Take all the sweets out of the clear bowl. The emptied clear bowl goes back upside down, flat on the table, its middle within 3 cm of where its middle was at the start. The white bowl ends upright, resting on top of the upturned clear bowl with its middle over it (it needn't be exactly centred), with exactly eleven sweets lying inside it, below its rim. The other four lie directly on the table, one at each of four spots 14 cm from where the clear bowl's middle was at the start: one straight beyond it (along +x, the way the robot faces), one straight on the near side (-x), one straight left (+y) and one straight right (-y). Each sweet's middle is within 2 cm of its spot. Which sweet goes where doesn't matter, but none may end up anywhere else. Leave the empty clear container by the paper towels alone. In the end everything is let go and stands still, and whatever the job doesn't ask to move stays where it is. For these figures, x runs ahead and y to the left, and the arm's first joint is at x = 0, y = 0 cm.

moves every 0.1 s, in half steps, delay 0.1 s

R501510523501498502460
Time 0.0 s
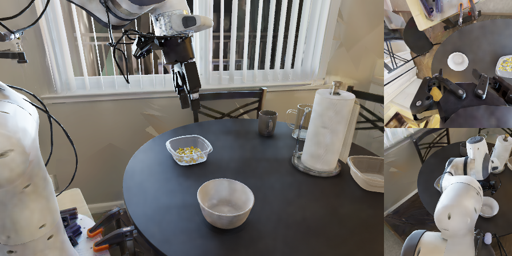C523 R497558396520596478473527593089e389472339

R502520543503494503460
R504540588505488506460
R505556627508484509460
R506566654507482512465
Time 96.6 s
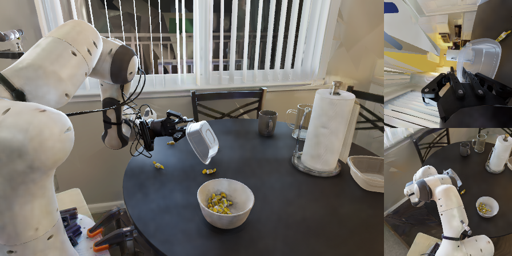C523 R499601487594479475521598496033e435528425

R487504497504498533540
R496508493504498533540
R499512490503498534535
R497522490503498534526
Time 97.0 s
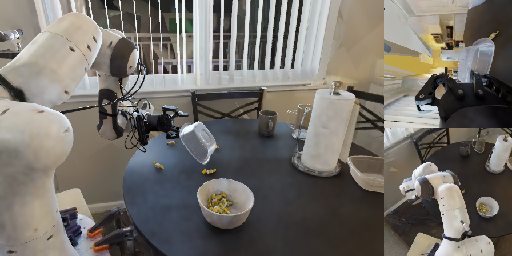C523 R497601488596492474508600501067e436523423

R491532492503498534517
R485534494502496530509
R481534495500496528500
R475540495502496530500
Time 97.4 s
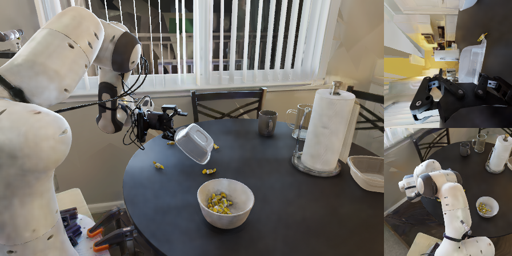C523 R496605489596506473495600504089e438519421

R471546496503496531500
R472550498504498536500
R475552495505498537500
R479554494505498537500
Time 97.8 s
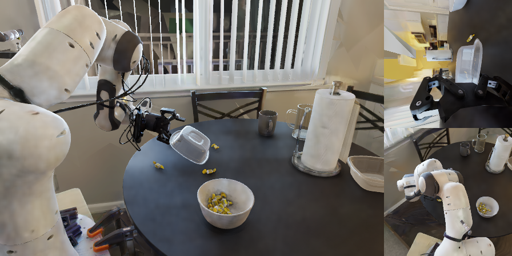C523 R492612490595520474482598507089e440518420

R484556493505498537500
R488558492505496537500
R488558492507496539500
R488554489506496535500
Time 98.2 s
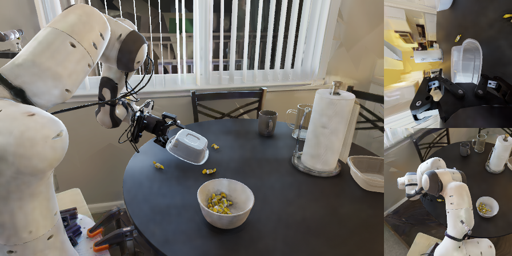C523 R490620491590536476466593511089e443517418

R490548488504498533500
R490536488503498526500
R488526489501496523500
R482514491500496516500
